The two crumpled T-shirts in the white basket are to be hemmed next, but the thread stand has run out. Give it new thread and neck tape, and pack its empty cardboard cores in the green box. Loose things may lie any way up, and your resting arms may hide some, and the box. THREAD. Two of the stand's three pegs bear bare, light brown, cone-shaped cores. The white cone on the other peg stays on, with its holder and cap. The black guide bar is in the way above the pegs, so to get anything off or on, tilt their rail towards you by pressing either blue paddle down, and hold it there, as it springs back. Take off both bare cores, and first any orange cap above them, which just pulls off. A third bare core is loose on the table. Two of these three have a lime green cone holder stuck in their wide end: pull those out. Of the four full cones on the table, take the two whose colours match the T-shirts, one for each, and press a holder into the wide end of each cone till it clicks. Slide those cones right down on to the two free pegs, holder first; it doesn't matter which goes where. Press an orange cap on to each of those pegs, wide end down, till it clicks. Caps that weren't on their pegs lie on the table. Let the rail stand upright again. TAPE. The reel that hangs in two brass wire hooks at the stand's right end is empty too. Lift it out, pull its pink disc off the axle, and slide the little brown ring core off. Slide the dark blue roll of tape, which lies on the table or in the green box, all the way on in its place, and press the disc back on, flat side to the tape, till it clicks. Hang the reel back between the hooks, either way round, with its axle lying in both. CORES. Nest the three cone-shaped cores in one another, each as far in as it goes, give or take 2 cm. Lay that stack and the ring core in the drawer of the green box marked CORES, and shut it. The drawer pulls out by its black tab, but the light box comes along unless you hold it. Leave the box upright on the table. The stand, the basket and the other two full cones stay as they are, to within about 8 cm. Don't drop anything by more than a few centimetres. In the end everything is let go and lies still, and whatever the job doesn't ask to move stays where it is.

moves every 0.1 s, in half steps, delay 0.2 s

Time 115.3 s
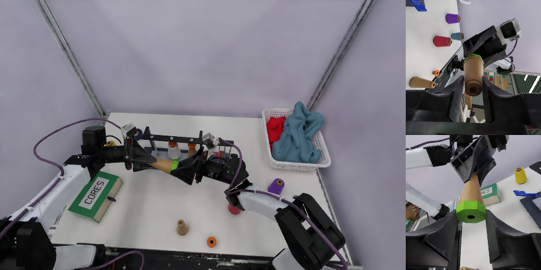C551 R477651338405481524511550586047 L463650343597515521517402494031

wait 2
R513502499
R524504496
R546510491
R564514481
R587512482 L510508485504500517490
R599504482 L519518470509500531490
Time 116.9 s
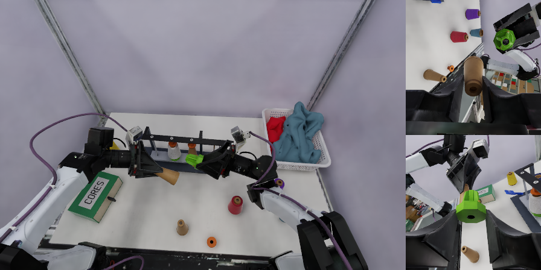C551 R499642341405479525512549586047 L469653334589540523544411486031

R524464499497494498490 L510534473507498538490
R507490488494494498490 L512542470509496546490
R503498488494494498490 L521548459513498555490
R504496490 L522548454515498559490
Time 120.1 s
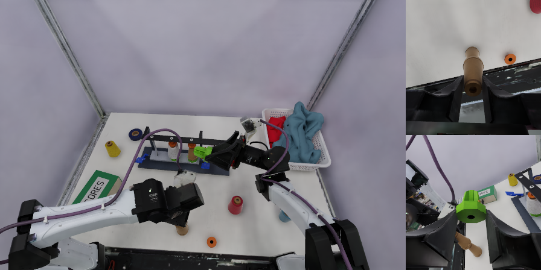C551 R505635342405480523510550586047 L484675307516590540595497469031

hold
hold
R522512495495514492490 L500510500
R546524491491530485490 L500522500499502502490
R566538485486542477490 L500532500
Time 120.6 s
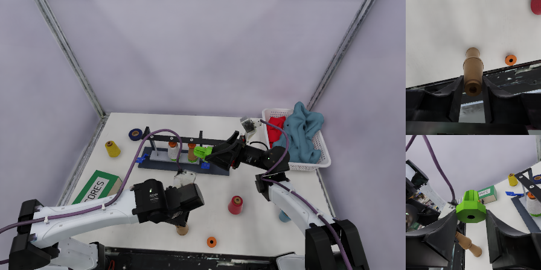C551 R506635342405481525513550586047 L484676307515590540595498470031

R574552480481548474490 L503532502
R574576487473546469490 L506542502
R574598495463546465490 L508552503
R577610494457542459490 L508562503
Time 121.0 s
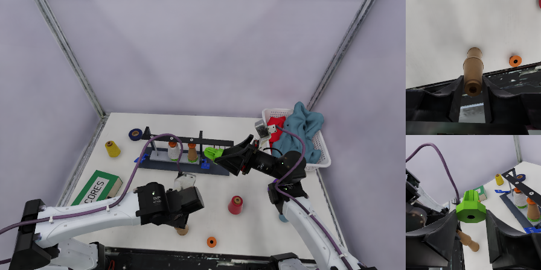C551 R516632338411487543532547582047 L483681306514591540595499470031

R578610488457536456490 L511562505
R577598482459528453490 L514540504
R576582477463522450490 L516520505
R571576469464516449490 L515504507
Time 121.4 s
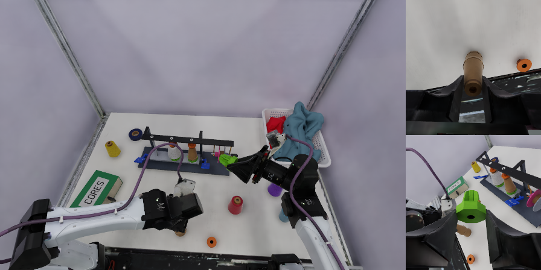C551 R528643339422510562557551564047 L482690306513591540595500470031

R568576463462510448490 L511502505
R568576460459508448490 L505502503500502500523
R568574460459506448490 L503502502501502503523
R569576458459506448490 L502502501501502503521
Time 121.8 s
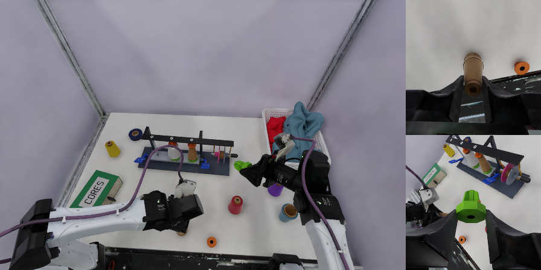C551 R539649337435535567575542550047 L484691306515590540595497470031

R568572455461506449490
R569564454463506450490 L497470489
R570556457464506452490 L493442477
R552540466473502464490 L493440477
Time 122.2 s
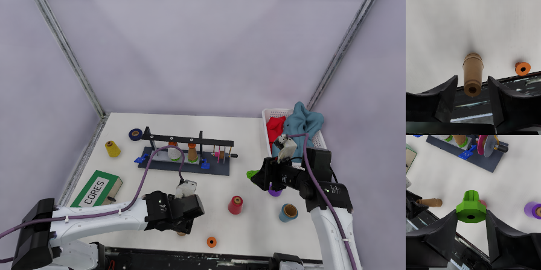C551 R550660334451562562587531538047 L484691306514591540595499470053

R552540466472500466490 L491422473
R556540467470498465490 L481412469
R544530471475496472490 L481422474
R549532472471494470490 L479416470499494497500
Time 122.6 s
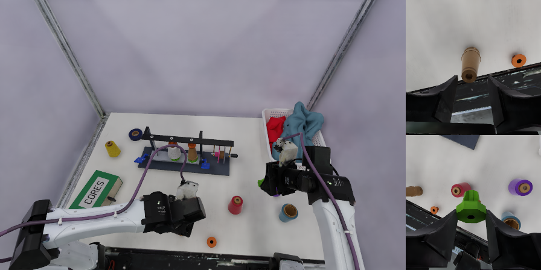C551 R561666330468579553594517531047 L484682302515590540594499466053

R551534468467490470490 L473414469498494499500
R541528472473492476490 L474428474499494502500
R545532469468488475490 L474420470
R547532466464484475490 L467418465499494502500
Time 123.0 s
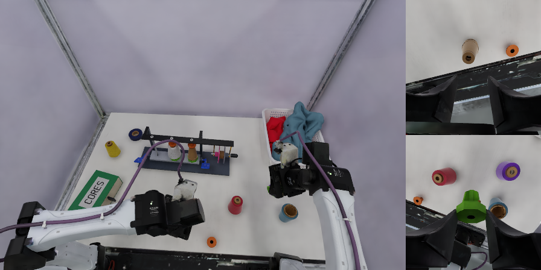C551 R568670328479587544595508531047 L484673298516590540594498466053

R537524471470486481490 L470430472499494502500
R542528470464482482490 L473452483500494500500
R544528464461480480490 L473480495500492504500
R534520469466482486490 L478488498501494503500
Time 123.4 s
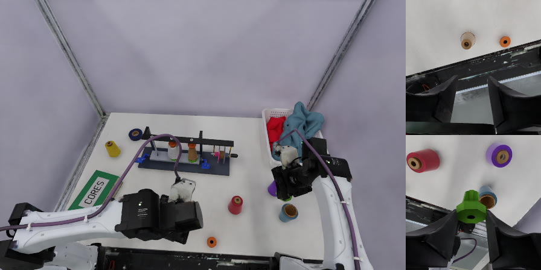C551 R575674325487594531594502534047 L483664294517590540594497466053

R532522468465482485490 L482488498
R531518465466482486490 L487486499
R533518466466484486490 L489486498
R524514470472486492490 L494488498
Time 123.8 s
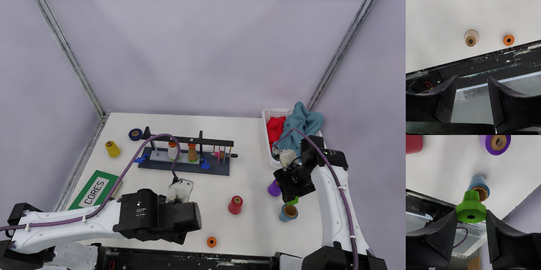C551 R581677323494598516591499540047 L481664294514591540595500468053

R514516474477490495490 L498490499
R508516476482490498490 L502492501
R505518477484492499490 L502496501
R502522478484494499490 L504500500
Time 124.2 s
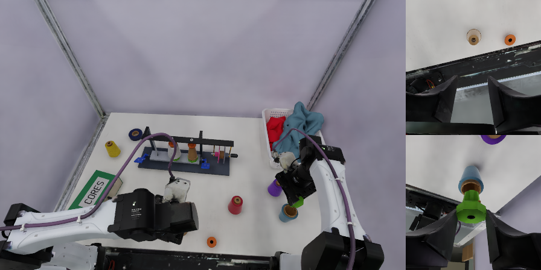C551 R586679322500600508589497545047 L480663294514590540595499469053

R500526477483494501490
R500532474483494501490
R498532473482494503490
R496528476485496502490
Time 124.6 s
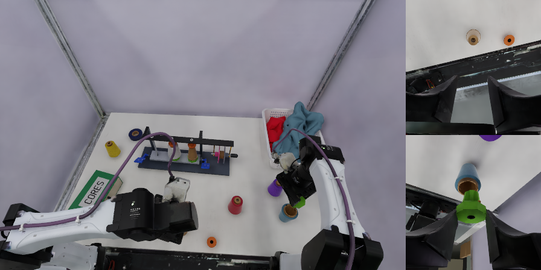C551 R587680321501600506589496546047 L480662294515590540595498469053

R496522481486496503490
R496520481488496504490
R494520480488498504490
R492518479488498504490
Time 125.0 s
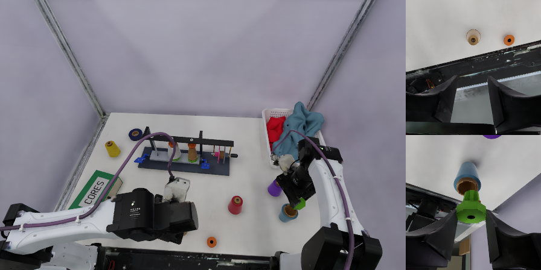C551 R587681320502600504588496547047 L480662294515590540595498469053

R493516481490498505490
R494508487493498503490
R495502492
R496500495
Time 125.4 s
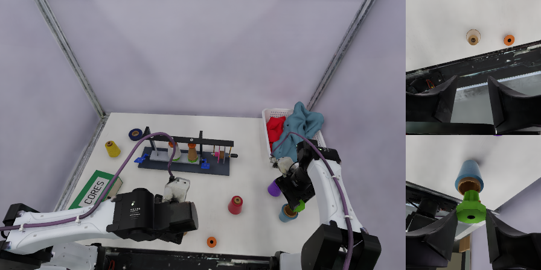C551 R587683319501600501588499547047 L480662294515590540595498469053

R497500498
R497500498
R498498496
hold
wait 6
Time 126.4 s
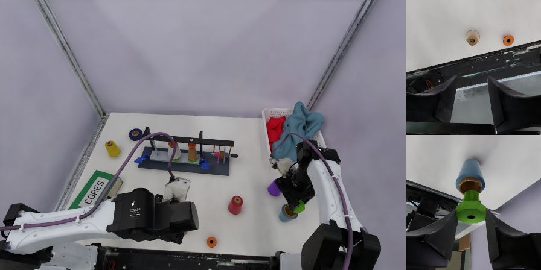C551 R587683318501600500588499548047 L480662294515590540595498469053

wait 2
R495504504497498501490
R490508505496494502490
R491506506496496502490
R492506505
R494512506493496500490
R495516508490496501490
R495522508487496501490
R497524508486498503490
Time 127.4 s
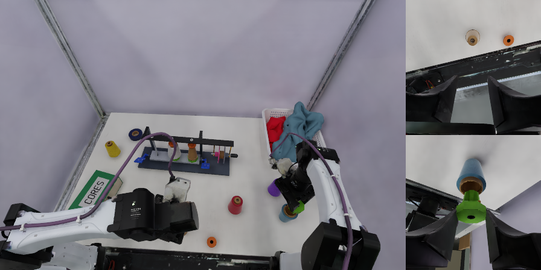C551 R586684318500600498588501548047 L480662294515590540595498469053

R498524506494500501490
R500524504503500499490
R501522503507500500490
R501522506513502499490
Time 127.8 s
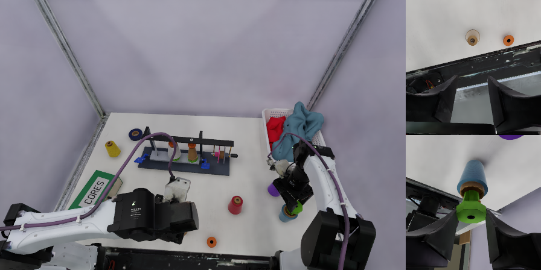C551 R586688318499600492587505548047 L480662294515590540595498469053

R503518511518502497490
R503516514518502497490
R503520514513502499490
R502522515508502498490
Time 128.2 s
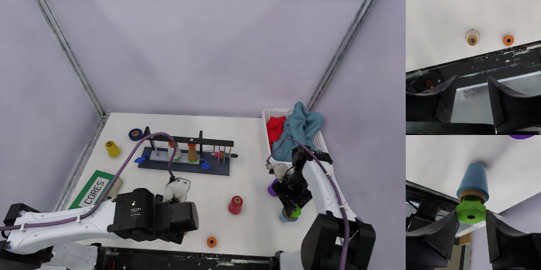C551 R586691316499600495587503548047 L480662294515590540595498469053

R500524514
R499526509502502501490
R500530504
R499526502
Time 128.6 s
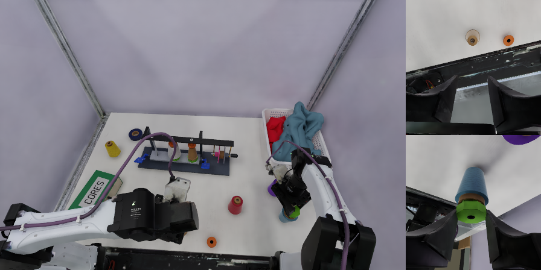C551 R586694317500600497587502548047 L480662294515590540595498469053

R497526501498502503490
R496526495493502503490
R495524492492502505490
R495524492492502505490
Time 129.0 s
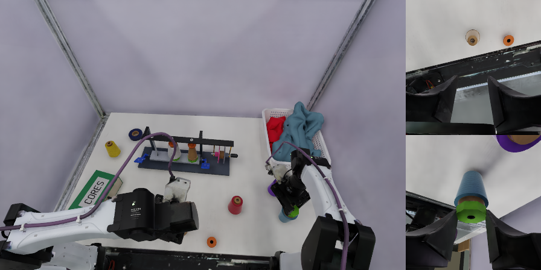C551 R586695318500600499587501548046 L480662294515590540595498469053

R495524492492502505490
R495524492492502505490
R497518493493502503490
R499512497496502502490
R501506498497502501490
R502502501500502500490
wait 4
R499472502 L500498512497506486538
R499442502 L502496523496512472538
R474428515514502509490 L504494531493518458528
R453422530527502517490 L509482534494522446500
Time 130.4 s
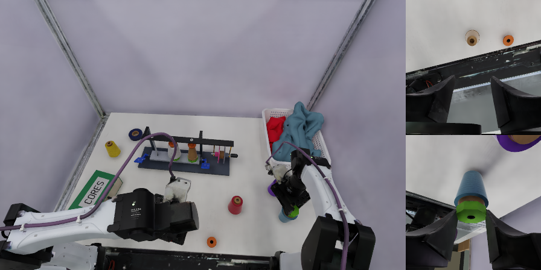C551 R586693317499600498587502548046 L480664295517590540594497467089

R427438537538504526490 L523476531495528440500
R413448540544504532490 L533480526495532440500
R402452547548502537490 L540484523498536442500
R400456550548502540490 L544482520501540442500
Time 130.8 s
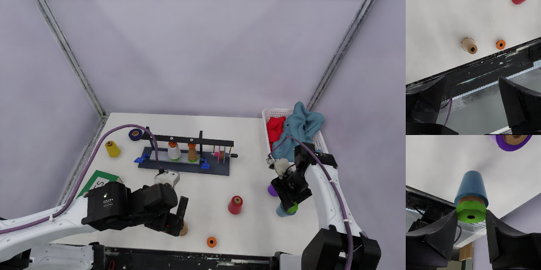C551 R579685320491599510588503547046 L477664301539585536589475462091

R400460550548498544490 L545478519507544440500
R398460549546496548490 L546472517511546441500
R397456547545492549490 L546468513518548441500
R396448545546488550490 L547466511522550443500
